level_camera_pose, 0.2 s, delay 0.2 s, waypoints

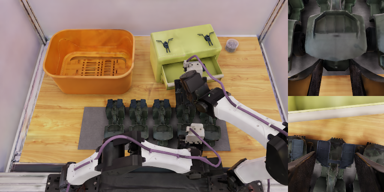R 165 836 497, -6 70 71, 100 -1 9, 64. L 160 927 336, 4 47 88, 100 1 -5, 42. Camera 969, -1 86 51, 100 1 0
R541709374494570571600499509064 L540732334504547588600501495042

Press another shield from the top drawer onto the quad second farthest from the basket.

R541709374497570572600499506050 L540732334504547588600502495029
